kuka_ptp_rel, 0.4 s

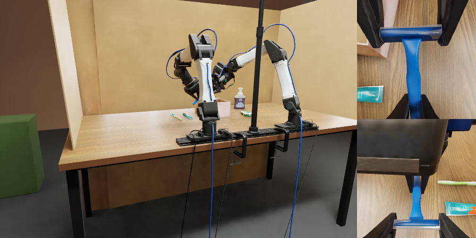R joints 29 110 85 -34 -48 -50, 344 82 175, -6 83 -56, 100 6 -1, 42. L joints -2 105 85 -68 33 87, 341 143 143, -1 -55 -84, -100 0 2, 11. Camera -877 726 337, 91 -34 -23, -35 -94 0

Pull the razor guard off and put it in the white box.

R: PTP_REL {A1 -0.97, A2 -0.51, A3 -0.17, A4 0.61, A5 -0.05, A6 0.15}
R: GRIP(38.9)
L: PTP_REL {A1 1.48, A2 1.50, A3 -0.87, A4 0.00, A5 -8.01, A6 -0.32}
L: GRIP(0.0)
